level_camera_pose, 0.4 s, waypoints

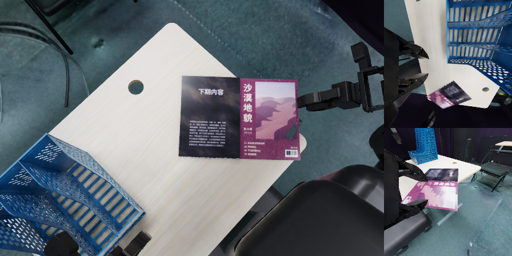R 320 903 270, -70 72 0, 71 70 4, 56. L -120 799 -94, 29 90 33, 59 -44 68, 45. Camera 993, 0 98 22, 100 0 0
R580726317430572500571570504056 L470700227529590533559456568045

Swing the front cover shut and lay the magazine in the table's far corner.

R583738314430571502571570498056
